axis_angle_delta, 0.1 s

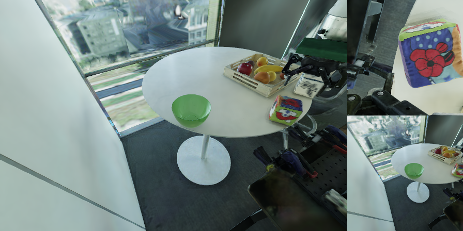R 326 -5 135, 0 0 -100, 95 30 0, 88. Camera 153 539 448, 65 -26 -71, -44 -90 -8

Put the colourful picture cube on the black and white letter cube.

position: 0.2 0.2 -1.1; rotation: 0.00 -0.06 1.00 8.0; gripper: 8.8
